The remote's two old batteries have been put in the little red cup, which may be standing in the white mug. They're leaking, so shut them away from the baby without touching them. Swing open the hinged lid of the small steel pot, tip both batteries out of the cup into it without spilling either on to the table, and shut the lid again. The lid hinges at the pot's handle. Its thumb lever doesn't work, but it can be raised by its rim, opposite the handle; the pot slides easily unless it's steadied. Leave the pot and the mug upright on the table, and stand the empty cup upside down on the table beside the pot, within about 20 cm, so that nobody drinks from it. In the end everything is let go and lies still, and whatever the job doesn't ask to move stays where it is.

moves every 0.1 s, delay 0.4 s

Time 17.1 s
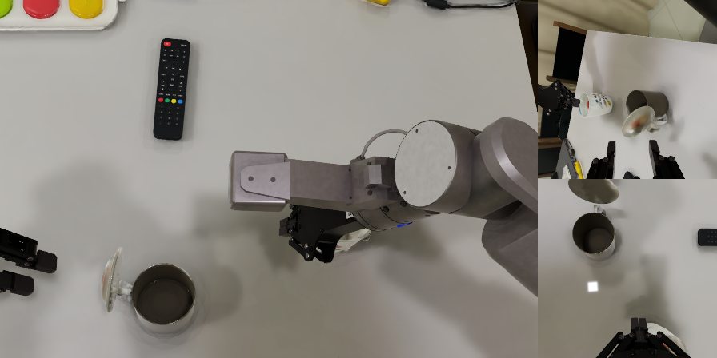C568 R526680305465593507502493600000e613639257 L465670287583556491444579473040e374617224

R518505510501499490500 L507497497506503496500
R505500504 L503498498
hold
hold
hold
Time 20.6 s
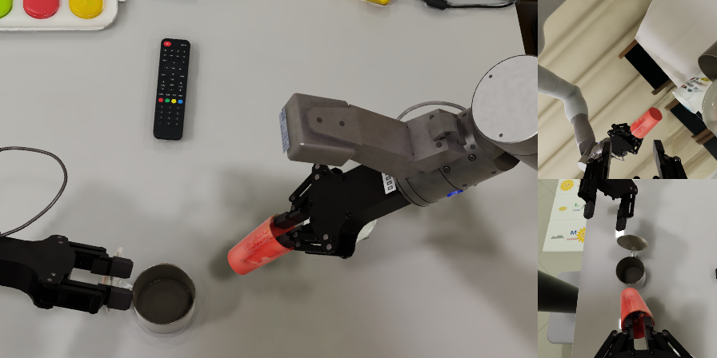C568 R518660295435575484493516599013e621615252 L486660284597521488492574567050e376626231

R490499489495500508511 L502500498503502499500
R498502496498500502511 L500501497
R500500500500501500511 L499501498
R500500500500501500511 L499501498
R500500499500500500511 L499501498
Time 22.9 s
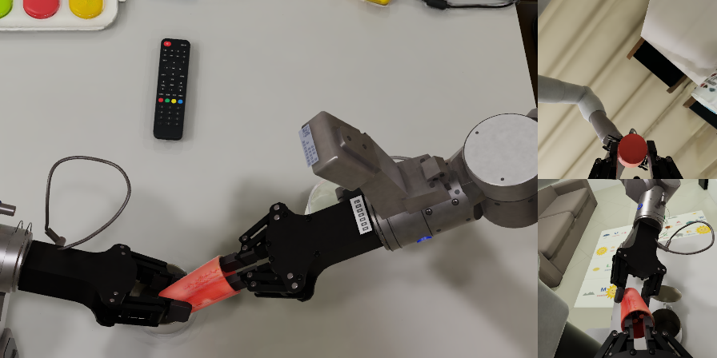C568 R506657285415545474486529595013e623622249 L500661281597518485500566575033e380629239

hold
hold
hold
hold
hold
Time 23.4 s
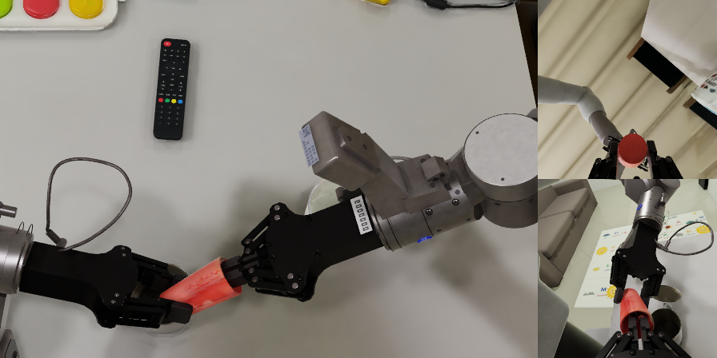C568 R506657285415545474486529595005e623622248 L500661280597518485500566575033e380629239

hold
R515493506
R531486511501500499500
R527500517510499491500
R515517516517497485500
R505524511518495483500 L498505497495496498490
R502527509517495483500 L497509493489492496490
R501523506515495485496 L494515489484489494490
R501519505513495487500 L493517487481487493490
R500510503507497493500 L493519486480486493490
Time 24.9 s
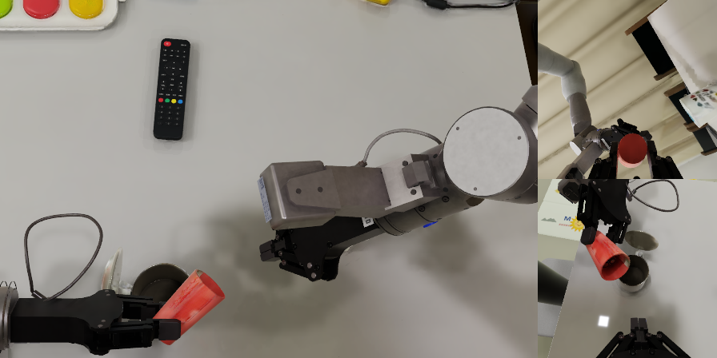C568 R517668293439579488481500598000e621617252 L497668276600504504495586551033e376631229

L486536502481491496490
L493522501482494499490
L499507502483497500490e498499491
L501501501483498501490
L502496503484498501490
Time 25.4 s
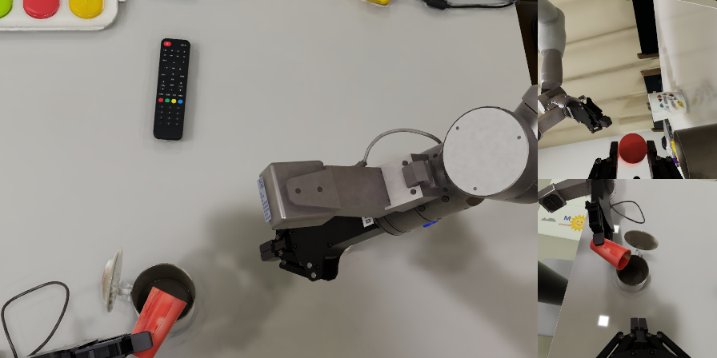C568 R517668293440579488481500598000e621617252 L490683275596498528498599516033e375635223

L502496502484499501490
L502494504485499502490
L502493506485499504490
L503491506484500505490
L503490507485501506490
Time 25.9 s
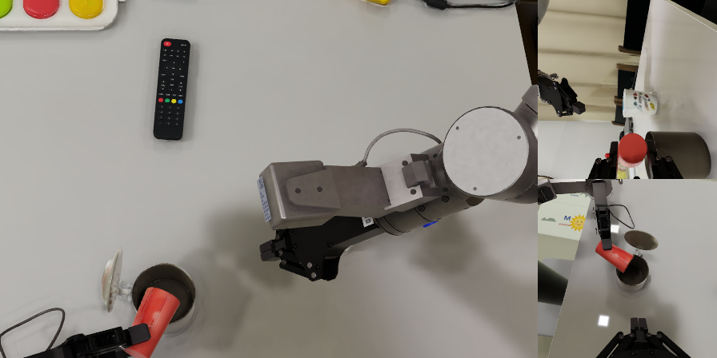C568 R517668293440579488481500598000e621617252 L490688276594510533496599484033e374633219

L503490507485501506490
L502489508485500506490
L503489508485500507490
L503489509484501507490
L504487509483501507490
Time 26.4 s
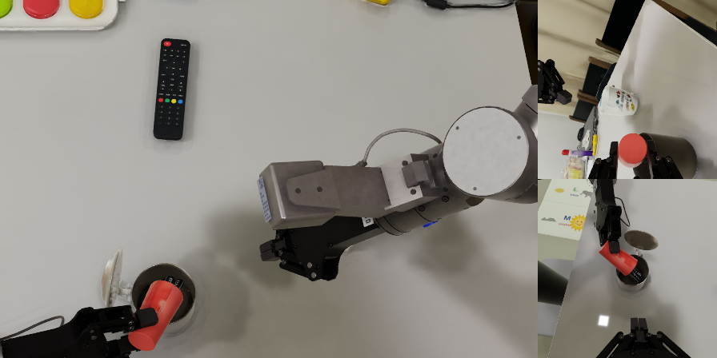C568 R517668293440579488481500598000e621617252 L491686278592528528487588453033e373629218

L503487510483500508490
L503488511482500508490
L503489512481499507490
L503490514480497507490
Re501494499 L503491513480496507490
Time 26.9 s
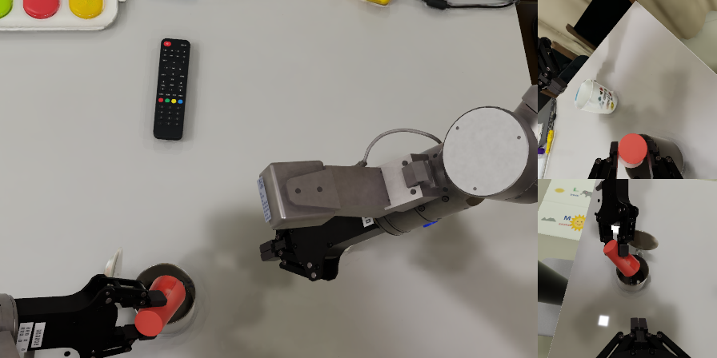C568 R517668293440579488481500598000e621617252 L492682281586548515477564427033e374627222

Re501494499 L504493523482492505490e512506529
L504495532483488504490e513508528
L504499545487483502490
L504501554491479501490
L503511557492478501490
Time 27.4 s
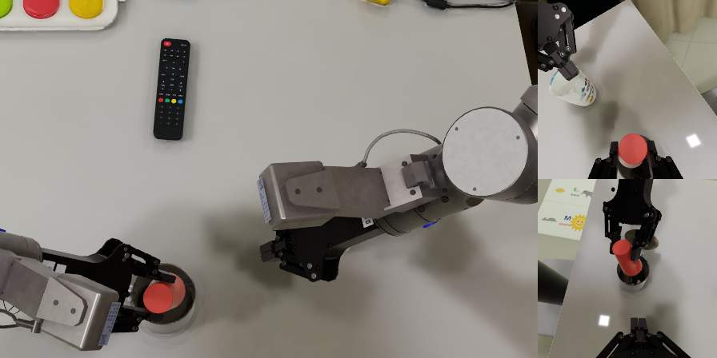C568 R517669293440579488481500598000e621616252 L494679286578562498475528407033e378627235

L503520555492479501490
L502537543493483500490
L502548532495487500490
L501545518495492500490e513525507
L501535510497495500490e510521504
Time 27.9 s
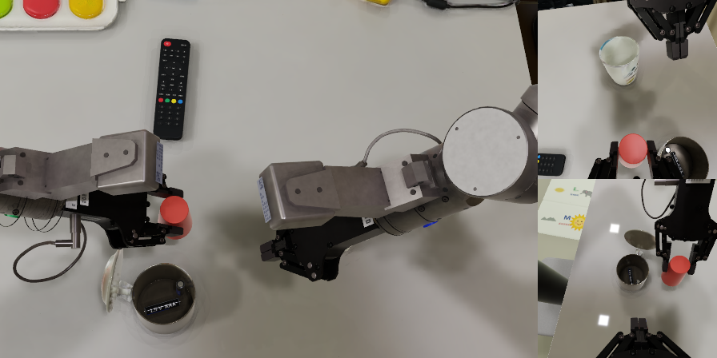C568 R517668293440579488481500598000e621616252 L496682313574566512511505401033e386632248

L500525506499497500490
L500521502
L500512501
L500505501
hold
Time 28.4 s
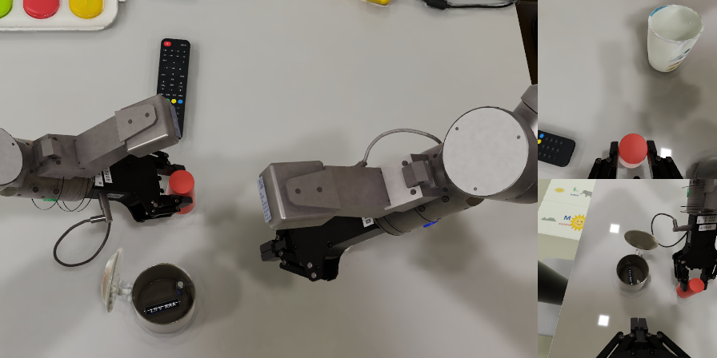C568 R517668293440579488481500598000e621616252 L497699322572567519525500403033e392640253

hold
hold
hold
hold
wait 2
R482502498500502499500 L499500500500500500525
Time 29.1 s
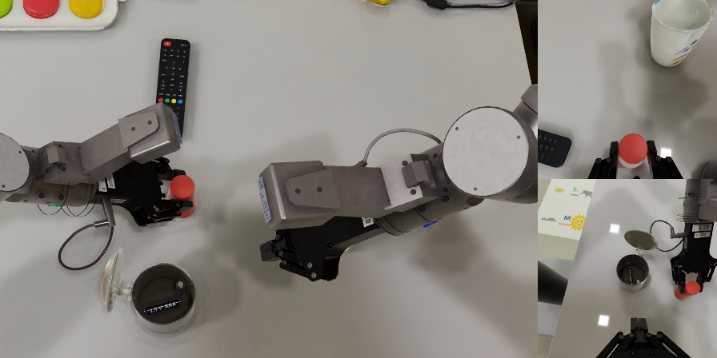C568 R517668293440579488481500598000e620616253 L497704322572567519525500403033e393642253

R463505497500503497500 L499500500500500500525
R447507492501501495500 L500500500500500500518
R439507492501502495500
R435507491500502495500 L492485498
R435508492500502495500e440513541 L485470497
R439513492500501495500e439516534 L478453505500500500508
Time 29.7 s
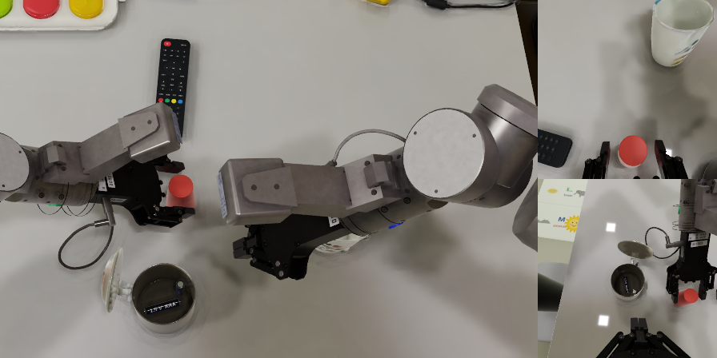C568 R507670294442581492486500599000e615615259 L497704323572567519525500403054e392642253

R442517491500501496500 L475446512500500500508
R471527493 L476449518502500499512
R496534493 L478457518502499499508
R523524496e521501492 L487477511501499500505
R535509494e533490487 L496490505
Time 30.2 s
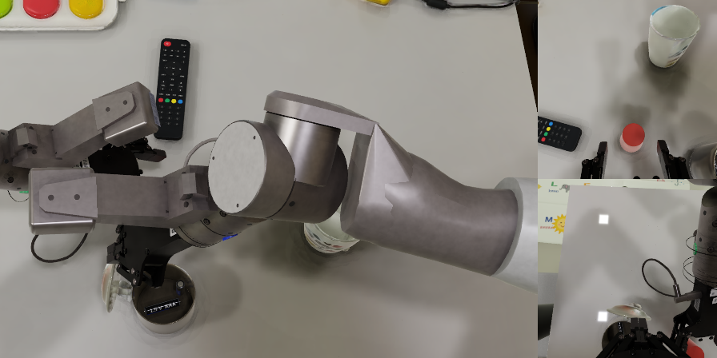C568 R474676293450587497492499600000e591619278 L489689323572568517525498403062e388636251

R539504499
R538510497
R532517497
R526521497
R517520497
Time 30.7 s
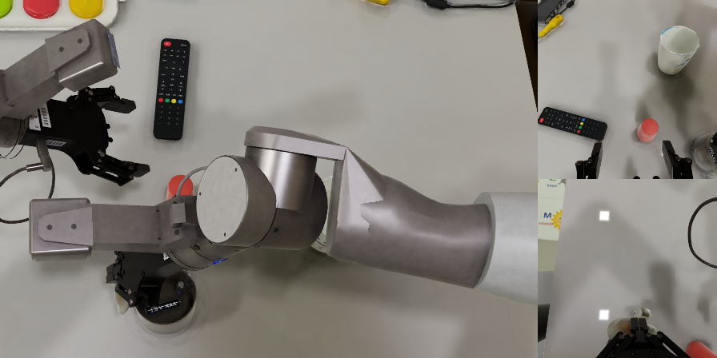C568 R480684290450587496491500600000e591621278 L484678328572567519526500403070e387631250

R512518496
R506510497
R503505498
R504486500500501500514
R508472500500501500507
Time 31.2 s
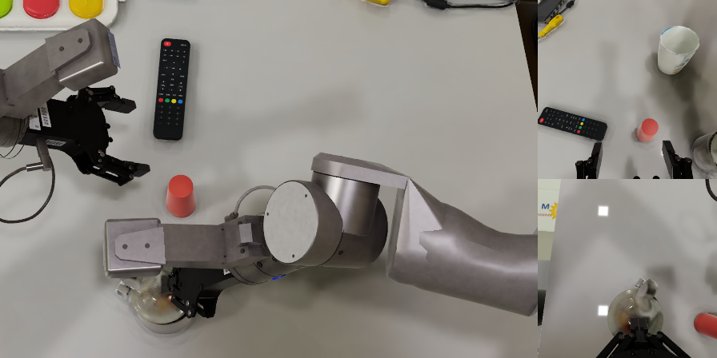C568 R493692289450587496491499600000e603622271 L484678328572567519525500403070e387631250

R523461507501500501539
R538460512501500501533
R540466515501501500540
R536472513501501500536
R520485508501501500525
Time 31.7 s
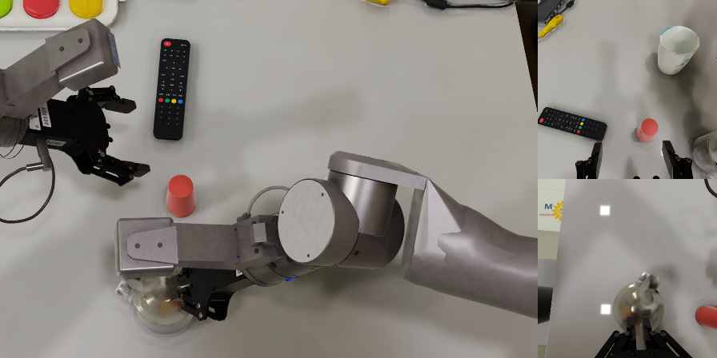C568 R498685288450587494491501600018e607619268 L484678328572567519525500403070e387631250

R507495505501501500511
hold
hold
hold
hold
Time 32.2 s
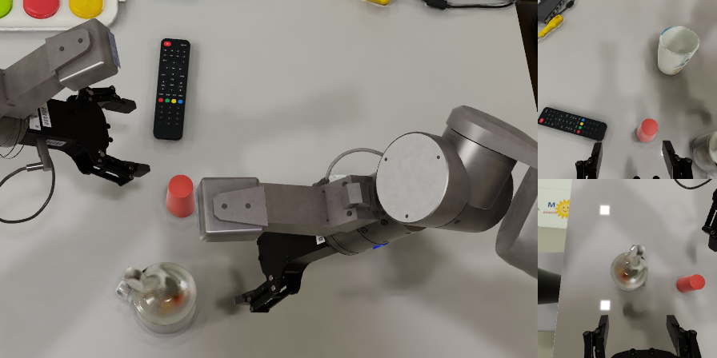C568 R511674292450587496492500600070e616613258 L484678328572567519525500403070e387631250

hold
hold
hold
hold
hold
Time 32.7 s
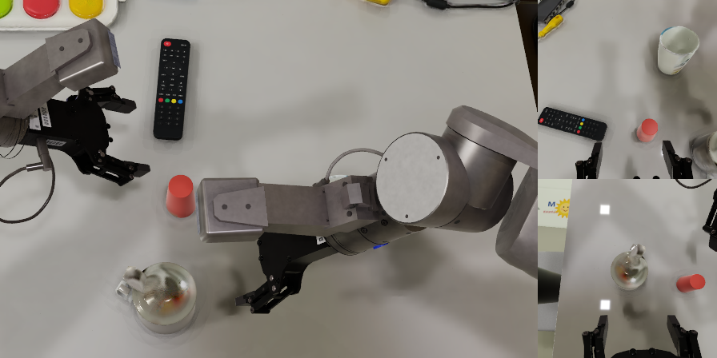C568 R512674292450587495492500600070e616613258 L484678328572567519525500403070e387631250

hold
hold
hold
hold
hold
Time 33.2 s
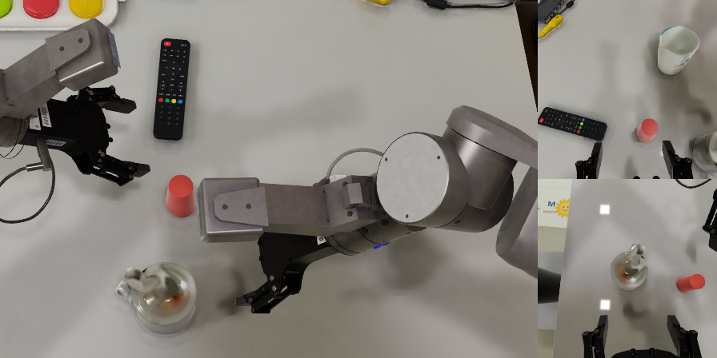C568 R512674292450587496492500600070e616613258 L484678328572567519525500403070e387631250

done
